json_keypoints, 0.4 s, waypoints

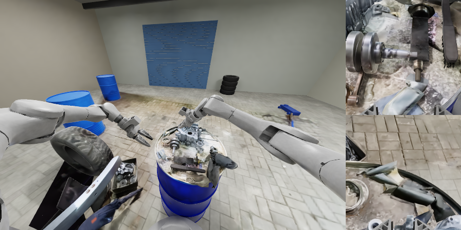R 707 -35 170, 50 38 -78, 82 -49 29, 19. L 559 188 144, -6 -69 -72, -100 9 0, 54. Base. Camera 52 23 669, 86 0 -51, 0 -100 0
{"right": {"points": [646.9, -79.9, 263.5, 691.4, -25.1, 164.5, 723.1, -44.2, 175.7]}, "left": {"points": [565.8, 270.7, 230.4, 521.5, 190.7, 144.2, 595.7, 184.3, 144.1]}, "base": [0.0, 0.0, 0.000]}

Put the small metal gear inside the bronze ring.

{"right": {"points": [679.5, -22.0, 242.6, 730.6, 36.6, 149.8, 754.3, 17.1, 155.8]}, "left": {"points": [565.9, 270.6, 230.4, 520.5, 190.8, 144.2, 596.7, 184.2, 144.1]}}
